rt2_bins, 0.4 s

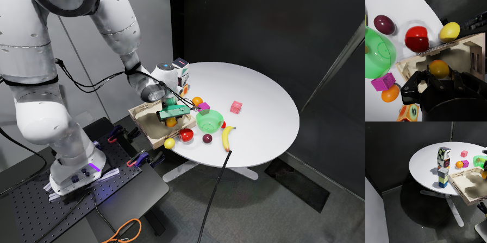R 425 -57 67, 1 1 -100, -88 48 -1, 57. Camera 55 -542 758, 46 48 -75, 73 -69 0

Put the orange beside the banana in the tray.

0 128 128 115 128 128 130 207
